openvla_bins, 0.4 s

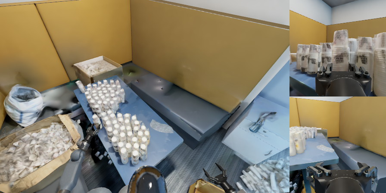R 455 488 943, -33 -47 82, 94 -23 25, 103. L -432 246 1220, 31 -74 60, 95 24 -20, 51. Camera 1431, 4 -70 -71

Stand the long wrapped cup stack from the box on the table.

128 128 128 128 128 128 255 128 132 132 128 128 128 79
